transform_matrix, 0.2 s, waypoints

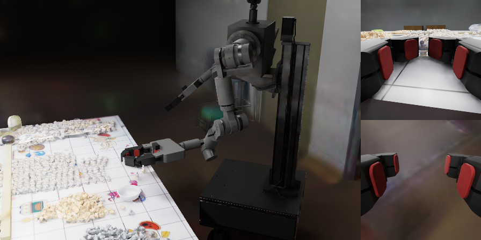R 701 -420 -40, 74 -3 -68, 1 -100 5, 106. L 525 599 23, 66 76 -1, 75 -65 -6, 3. Base. Head 52 37. Camera -346 2121 855, 34 -88 -34, -93 -36 0
right matrix: 0.677 0.007 0.736 0.701 0.040 -0.999 -0.027 -0.420 0.735 0.047 -0.676 -0.040; gripper: 0.106
left matrix: 0.051 0.753 0.656 0.525 -0.037 -0.655 0.755 0.599 0.998 -0.063 -0.006 0.023; gripper: 0.003
base: 0.000 0.000 0.000
head: 0.900 0.647

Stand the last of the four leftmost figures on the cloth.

right matrix: 0.677 0.003 0.736 0.700 0.038 -0.999 -0.030 -0.419 0.735 0.048 -0.676 -0.039
left matrix: 0.064 0.757 0.650 0.521 -0.036 -0.649 0.760 0.596 0.997 -0.072 -0.014 0.025; gripper: 0.084
head: 0.898 0.648
